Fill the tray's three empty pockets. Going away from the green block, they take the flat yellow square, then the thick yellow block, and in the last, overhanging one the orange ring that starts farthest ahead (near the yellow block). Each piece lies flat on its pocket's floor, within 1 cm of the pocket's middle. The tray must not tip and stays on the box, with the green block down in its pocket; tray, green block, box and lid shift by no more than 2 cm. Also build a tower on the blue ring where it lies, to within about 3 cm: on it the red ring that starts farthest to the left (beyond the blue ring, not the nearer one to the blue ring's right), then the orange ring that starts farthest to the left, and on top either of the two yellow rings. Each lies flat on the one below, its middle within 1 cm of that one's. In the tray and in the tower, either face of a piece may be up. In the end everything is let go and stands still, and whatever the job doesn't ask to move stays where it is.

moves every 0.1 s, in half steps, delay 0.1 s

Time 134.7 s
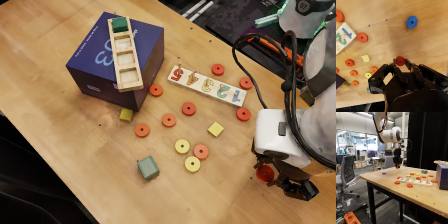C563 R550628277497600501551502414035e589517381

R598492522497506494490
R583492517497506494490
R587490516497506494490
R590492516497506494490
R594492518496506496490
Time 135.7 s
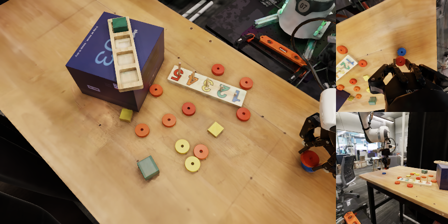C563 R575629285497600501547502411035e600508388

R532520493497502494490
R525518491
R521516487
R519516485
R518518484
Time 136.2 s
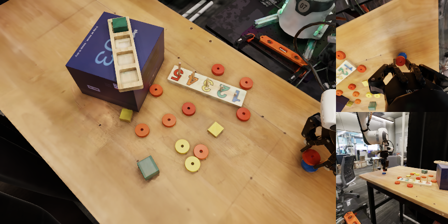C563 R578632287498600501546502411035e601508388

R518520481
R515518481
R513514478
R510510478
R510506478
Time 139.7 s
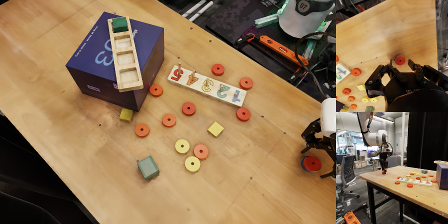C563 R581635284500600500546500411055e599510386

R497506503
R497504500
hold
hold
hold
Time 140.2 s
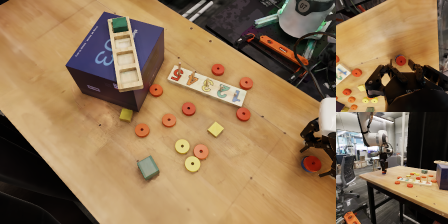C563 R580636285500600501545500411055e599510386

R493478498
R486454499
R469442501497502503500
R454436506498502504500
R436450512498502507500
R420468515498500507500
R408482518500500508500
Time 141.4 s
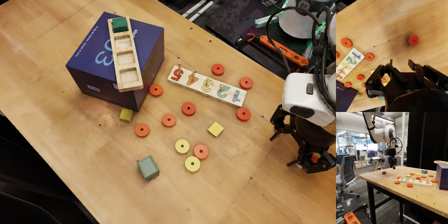C563 R559628289494600497540500408055e598508391

R418502498497498511500
R414506497497498511500
R402506496497498511500
R418508493498496510500
R414508494497498511500
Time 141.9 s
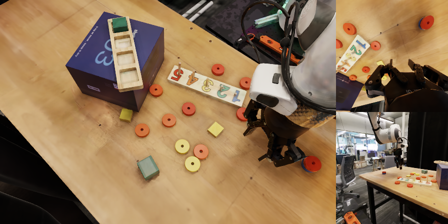C563 R544628292489599495538500407055e595508391

R411508491497498511500
R408508494497498511500
R418508493498496510500
R427512490498496510500
R438514488500496508500
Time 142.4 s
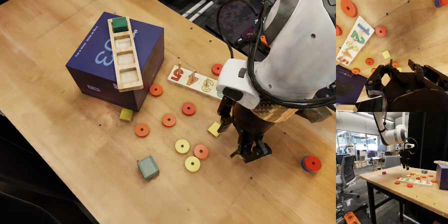C563 R530629294485599494536499407055e591510391

R445516487498496507500
R453514486498496507500
R457512488498494507500
R462510488500494506500
R470512487500494506500
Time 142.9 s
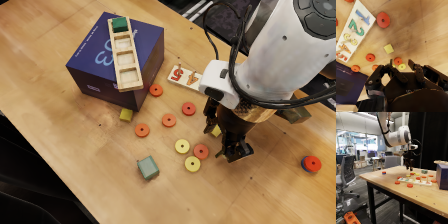C563 R523631294483598493535499406055e588512389

R472514487500494506500
R474518486501494504500
R474518486501494504500
R477514486501494504500
R478508487500494506500
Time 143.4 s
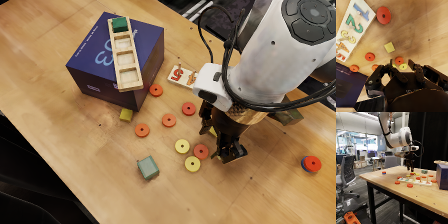C563 R521633294483598493535499406055e586513389

R481504488500494506500
R482502489500496506500
R482502489501496504500
R484502491501496504500
R486504491501496504500
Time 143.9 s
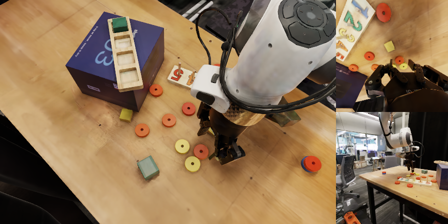C563 R520633294482598492536499407055e586514388

R491504492
R496504496
hold
hold
hold
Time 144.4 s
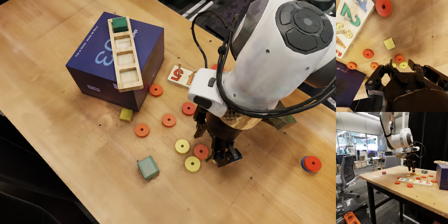C563 R518634293481598492537500407055e585515387

hold
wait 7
R500506500
R500512500
R499516499
R499522499
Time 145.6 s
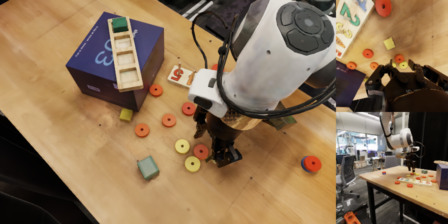C563 R518634292481598493537500407055e585515387

R497526497
R497526497
R497524497
R497520497
R499514496
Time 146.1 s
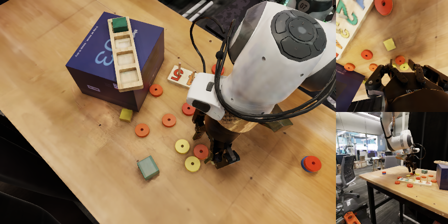C563 R518637293481598493538500407055e584516386

R499510496
R499508496
R499506496
R499506496
R499504496
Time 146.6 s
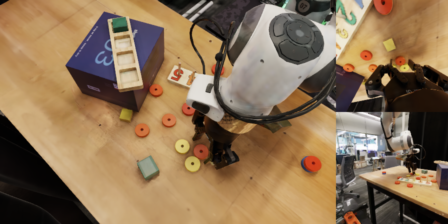C563 R518638293481598493538500407055e583517386

R499502496
hold
hold
hold
hold
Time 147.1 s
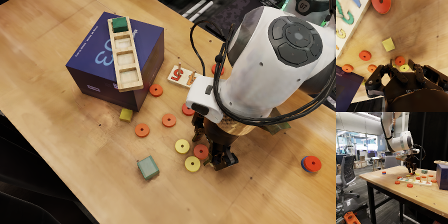C563 R517639292481598492537500407055e583517385

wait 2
R501500501500500500460
R501500501500500500460
R501500501500500500460
R501500501500500500460
R501500501500500500465
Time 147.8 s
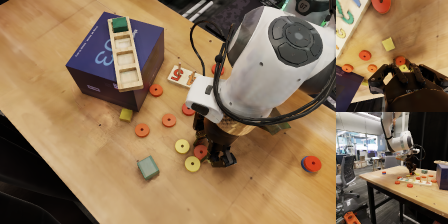C563 R517639292481598492537500407035e583517385

R501500501500500500465
R501500501500500500465
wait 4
R513474502
R525448504
R544434504500506500490
R563426508501510499490
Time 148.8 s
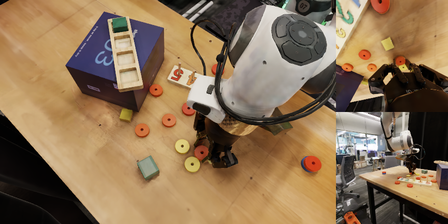C563 R518636291480598491537499407035e584516386

R587440510503514497490
R604456511504516496490
R613468512504516496490
R587480516504512496490
R583482517503512497490
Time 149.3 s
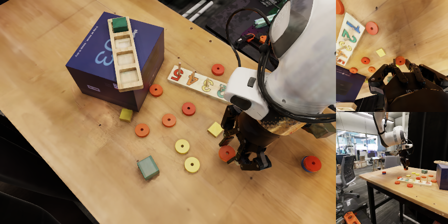C563 R532628288479598493530499405035e592511388

R583482517503514497490
R591482515503516497490
R573482515504512499490
R577480514504512499490
R580480514504514499490
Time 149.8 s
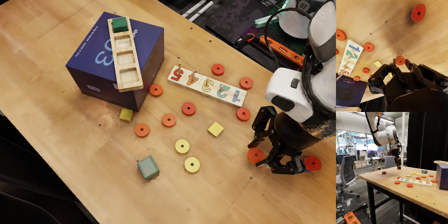C563 R547627286480598494523498403035e597509389

R591480512503516500490
R571482514504512502490
R574480514504512502490
R577480514506512500490
R587480513506514500490
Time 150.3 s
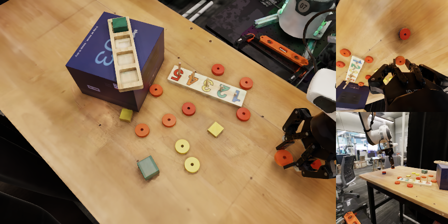C563 R561626285480598495515498401035e602507389

R569482514504510502490
R569486514503510500490
R562490515504512502490
R550492517504510502490
R545502514504508502490
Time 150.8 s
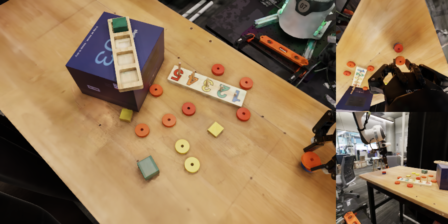C563 R574625283480598497508498400035e606506390

R536508513504508502490
R527512516504506502490
R516516515504504499490
R509520513
R505520509
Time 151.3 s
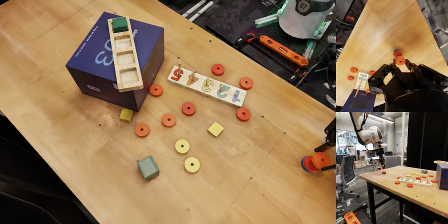C563 R580627284479598498504499400035e607506389

R503522506
R503522503
R501522501
R503520500
R501514499
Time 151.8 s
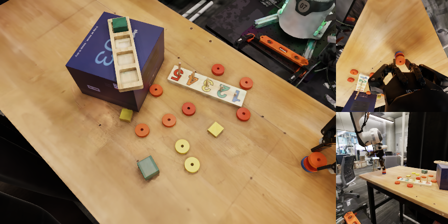C563 R580630285479598500503501400035e606507387

R501508499
hold
hold
hold
hold
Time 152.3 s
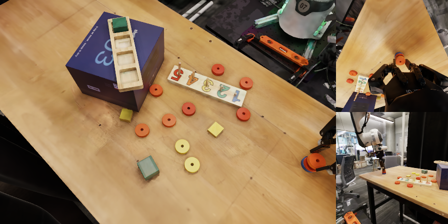C563 R581632284479598500504500400035e606508387

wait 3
R499506501
R497510503
R497508503500500500520
R496506501500502500520
R496502501499502501520
R496500498499502501513
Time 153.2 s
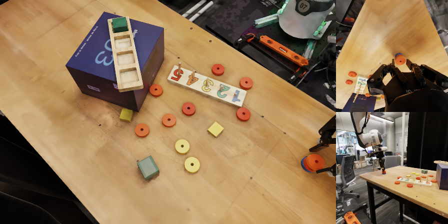C563 R581633285480598499504500400047e606508386

hold
hold
hold
hold
hold
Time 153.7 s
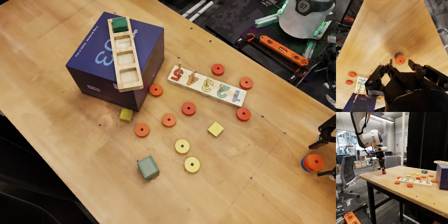C563 R581633284479598499503500400055e606508387

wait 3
R499476501
R499454501
R484444501501502499500
R474440504502504496500
R450452507503508492500
R431468510503510489500
R423482510505510488500
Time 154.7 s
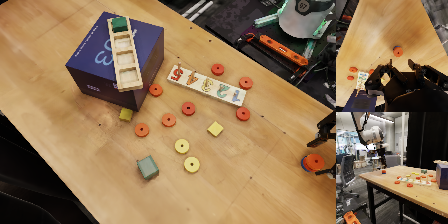C563 R575626284479598497499497400055e606507389

R417492507506510486500
R419500503505512485500
R421506496504512483500
R445506493505508485500
R444508491505508485500
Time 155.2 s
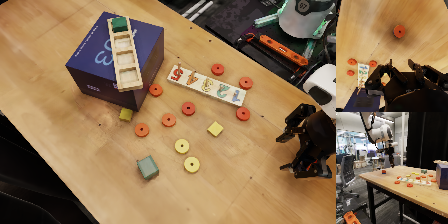C563 R557625286482598499490497401055e600508389

R440506490504508483500
R428506489502510482500
R444504491502506485500
R440506490502508485500
R438506491504508483500
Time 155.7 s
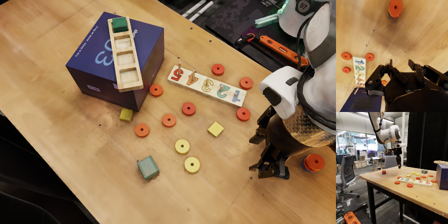C563 R542627286486599499483497402055e594511386

R428506489502510482500
R444504488502506485500
R440506487501508483500
R440508487502508482500
R437508487501508480500
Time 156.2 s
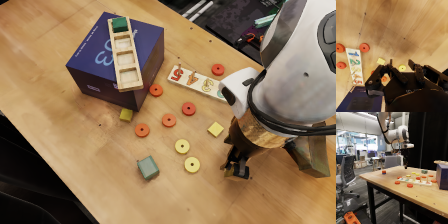C563 R528628286491600500475498403055e587516383

R444506486501506483500
R454510485499504484500
R467512484501502486500
R475512484501500486500
R482510486501500486500
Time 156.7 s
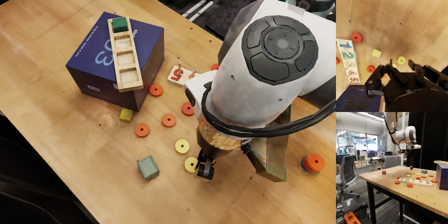C563 R516630286494600500469498405055e581522381

R488506487499500487500
R492504488499500487500
R496506490501498489500
R500508492501496489500
R503512492501496489500
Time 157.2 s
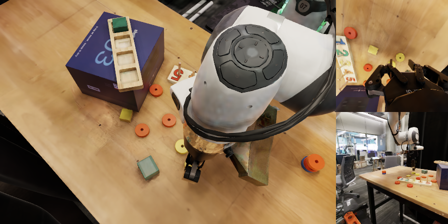C563 R511632285495600500467498406055e578525379

R506512492501496489500
R509508492501496489500
R509502492501496489500
R510498491499496490500
R512496492499496490500
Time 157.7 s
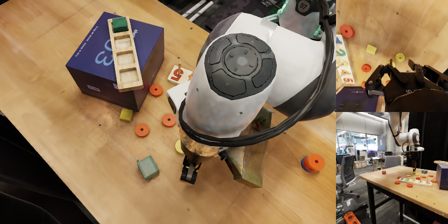C563 R510634285496600500467499405055e577527378

R513496494499496490500
R513496494499496490500
R509496495500498492500
R506498497
hold
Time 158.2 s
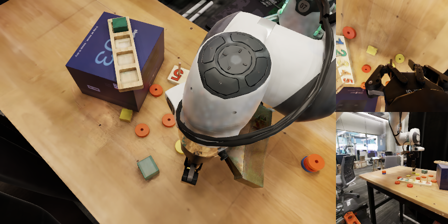C563 R512634285499600500468500405055e577527378

hold
hold
hold
hold
hold
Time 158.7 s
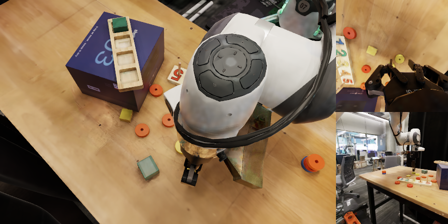C563 R512634284501600500469500405055e576528377

R500506500
R499514499
R499518499
R499518499
R497518497
R496518496
R495516494
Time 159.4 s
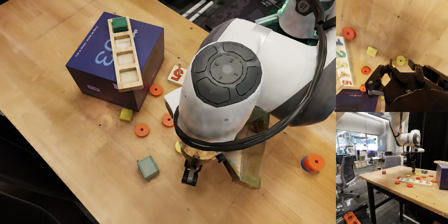C563 R512637285502600501469502405055e576529377

R493514493
R493512493
R493508493
R492506491
R492504491497500505500
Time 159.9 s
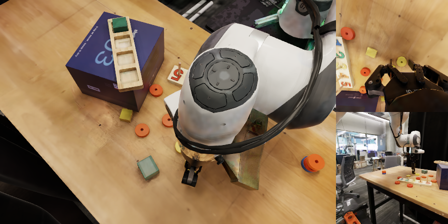C563 R513638285502600502469502405055e575530376

R492504491497500505500
R492504491497500505500
R495504494
R496504498
hold
